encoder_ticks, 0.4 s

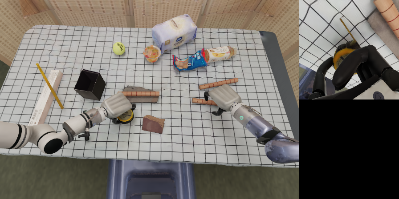R joints 40 -67 1 -102 -58 48 -21, 368 -252 87, -9 25 -96, 93 36 1, 52, tips -9 84 128, -20 129 146, -22 77 84, -37 81 73, -51 82 59. L joints -51 -78 2 -96 73 43 31, 329 120 64, -20 -20 -96, 71 -71 0, 72, tips -1 76 137, 14 141 149, 16 79 82, 31 83 70, 47 86 60. Camera 142 7 739, 36 1 -93, 1 -100 -1
2502,1288,2054,887,1389,2594,1814,52,-9,84,128,-20,129,146,-22,77,84,-37,81,73,-51,82,59,1468,1155,2071,952,2877,2536,2401,72,-1,76,137,14,141,149,16,79,82,31,83,70,47,86,60

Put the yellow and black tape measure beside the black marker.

2502,1288,2054,887,1389,2594,1814,50,-9,84,128,-20,129,146,-22,77,84,-37,81,73,-51,82,59,1495,1205,2143,1058,3142,2585,2169,27,-1,76,137,14,141,149,16,79,82,31,83,70,47,86,60
